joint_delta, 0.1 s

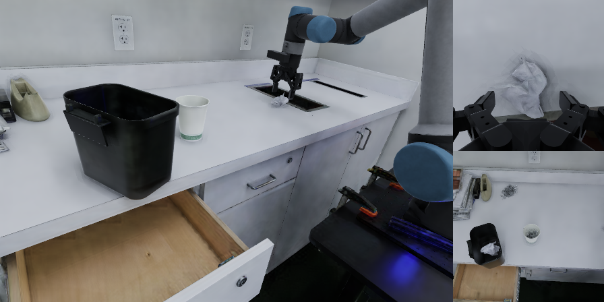R joints -202 -68 96 -119 -90 -103, 615 -98 50, 1 1 -100, 99 -16 1, 85. Camera 30 754 329, 62 -61 -49, -66 -75 11

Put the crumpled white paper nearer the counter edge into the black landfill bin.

R502515500493497504501
